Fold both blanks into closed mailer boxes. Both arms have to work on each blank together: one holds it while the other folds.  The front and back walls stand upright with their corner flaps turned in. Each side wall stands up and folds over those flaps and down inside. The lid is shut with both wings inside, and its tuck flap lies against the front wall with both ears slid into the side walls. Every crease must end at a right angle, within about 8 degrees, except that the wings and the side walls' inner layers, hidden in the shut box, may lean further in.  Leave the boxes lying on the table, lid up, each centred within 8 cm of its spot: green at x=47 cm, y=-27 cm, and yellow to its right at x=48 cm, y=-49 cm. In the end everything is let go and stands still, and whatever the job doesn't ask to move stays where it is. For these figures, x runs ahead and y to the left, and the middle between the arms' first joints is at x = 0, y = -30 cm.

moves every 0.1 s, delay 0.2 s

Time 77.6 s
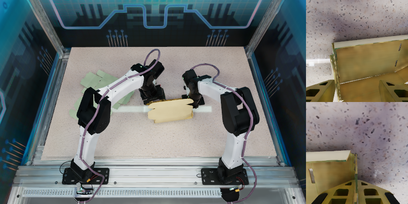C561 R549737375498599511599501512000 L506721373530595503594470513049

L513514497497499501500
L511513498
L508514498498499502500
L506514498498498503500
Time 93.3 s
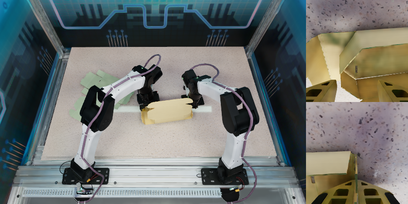C561 R548737375498599510599501513000 L499728367520597488597482515046

L509511513502499497500
L515505514503499496500
L520498516505499495500
L520494516506499495500
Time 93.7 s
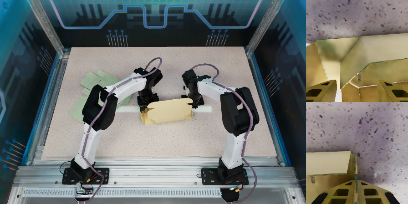C561 R548737375498599510599501512000 L499733367518597485598484516046

L519493513505498495500
L517495512504498496500
L515496513503498496500
L511497511503498496500
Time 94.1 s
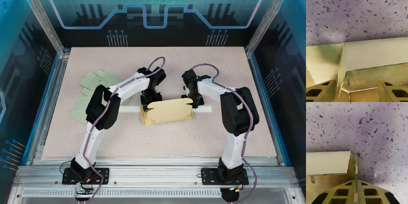C561 R548737375498599510599501512000 L504733369520597488597482515046

L507496509502498497500
L498495504501499497500
L490495501499500496500
L483495498498500496500
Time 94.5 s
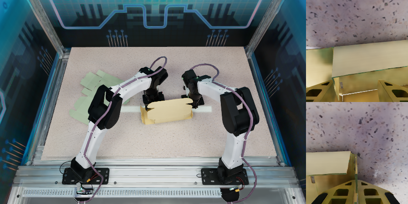C561 R548737375498599510599501512000 L505733370520597488597481515046

L478494495497500496500
L483488495499500495500
L491480494501500494500
L498477490502501493500
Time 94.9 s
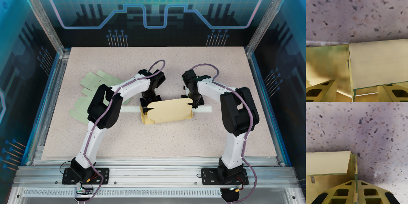C561 R548737375498599510599501512000 L500738366518596480597485516046

L500479488501500493500
L506481493502500494500
L513482499503500494500
L518482503504500494500
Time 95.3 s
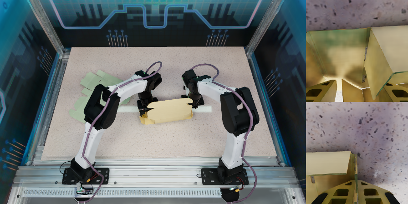C561 R548737375498599510599501512000 L498736361519595477597485517046

L520482506505499494500
L518483509505498495500
L516486509503498496500
L514490508502498496500
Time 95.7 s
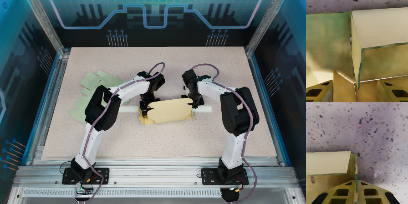C561 R548737375498599510599501512000 L503734360521595478597482515046

L513494508502498497500
L508498505501498498500
L506498505
L496494508502498498500
